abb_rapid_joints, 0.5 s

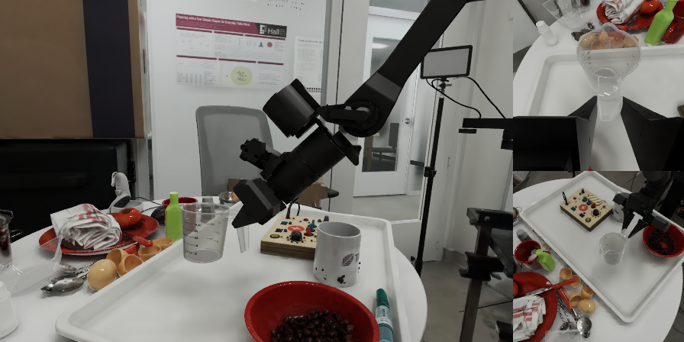R joints 7 118 61 13 -1 7, 494 65 138, 70 10 -70, 5 -99 -9, 20. Camera 286 486 305, 39 -90 -18, -91 -40 2
MoveAbsJ [7.2,118.3,60.9,12.8,-0.8,6.7], vmax, fine, tool0;
g_MoveTo 20.4;

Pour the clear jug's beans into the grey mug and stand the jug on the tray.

MoveAbsJ [7.9,128.9,62.5,20.4,-1.0,-0.3], vmax, fine, tool0;
g_MoveTo 0.0;
